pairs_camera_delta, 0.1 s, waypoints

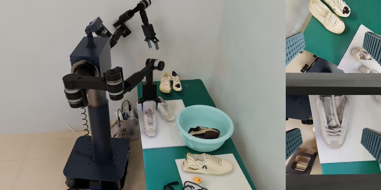R 45 103 1831, 2 87 50, 100 -4 4, 84. L 90 -369 2144, 31 81 50, 55 28 -79, 84. Camera 1277, 0 -83 -56

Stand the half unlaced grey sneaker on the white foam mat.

R: position x=+1 y=+0 z=+18 rotation rx=-0.5 ry=-1.6 rz=-0.6 | L: position x=+0 y=+0 z=+0
